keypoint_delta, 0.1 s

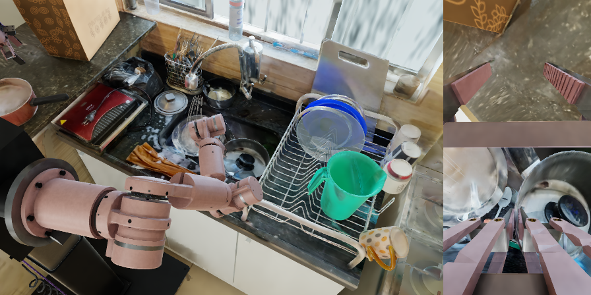R -5 1061 775, 23 90 38, 95 -12 -30, 6. L -720 753 998, 14 95 27, 35 21 -91, 81. Camera 1162, 0 79 61, 100 0 0

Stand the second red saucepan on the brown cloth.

R498491498506504487495504494 L500500500500500500500500500
